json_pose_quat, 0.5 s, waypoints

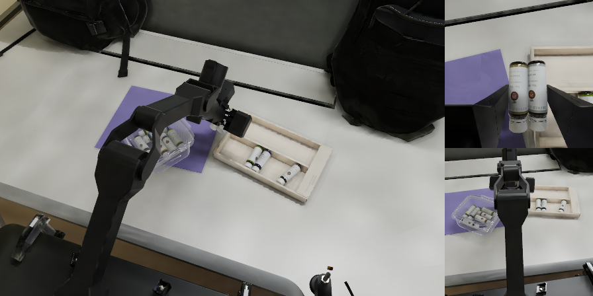R 602 -71 77, 55 -13 -83, -23 -97 0, 45. Camera -29 -277 851, 56 19 -81, 31 -95 0
{"arm": {"position": [0.602, -0.071, 0.077], "rotation": [0.032, 0.949, -0.112, 0.292], "gripper": 0.045}}

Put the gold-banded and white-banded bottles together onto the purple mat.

{"arm": {"position": [0.662, -0.003, 0.047], "rotation": [0.052, 0.926, -0.133, 0.349], "gripper": 0.042}}
